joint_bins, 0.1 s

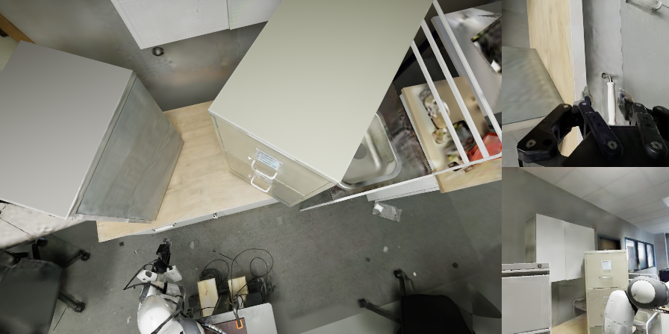R joints -1 43 25 -129 -138 117 64, 579 162 -2, 85 -22 -48, -48 6 -87, 40. Camera 576 -259 1385, 22 -6 -97, -19 -98 1

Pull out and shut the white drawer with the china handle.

131 135 128 135 126 129 126 121
